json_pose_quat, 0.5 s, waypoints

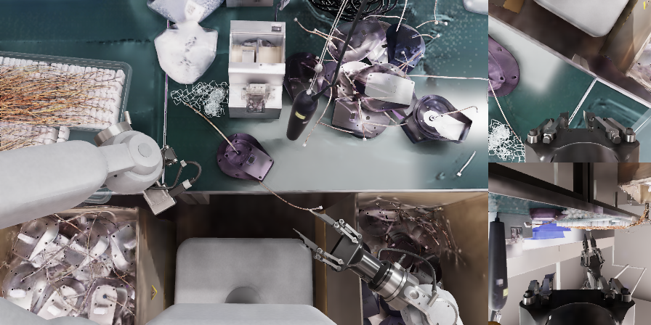R 235 -126 122, 58 82 0, -82 58 0, 49. L 364 186 73, 20 4 -98, -51 86 -7, 22. Camera 177 0 951, 22 0 -98, 1 -100 0
{"right": {"position": [0.235, -0.126, 0.122], "rotation": [0.629, -0.326, 0.627, 0.325], "gripper": 0.049}, "left": {"position": [0.364, 0.186, 0.073], "rotation": [0.100, -0.265, 0.959, -0.009], "gripper": 0.022}}

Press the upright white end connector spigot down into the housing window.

{"right": {"rotation": [0.629, -0.325, 0.627, 0.325], "gripper": 0.050}, "left": {"position": [0.336, 0.386, 0.068], "rotation": [0.192, -0.016, 0.981, -0.014], "gripper": 0.021}}
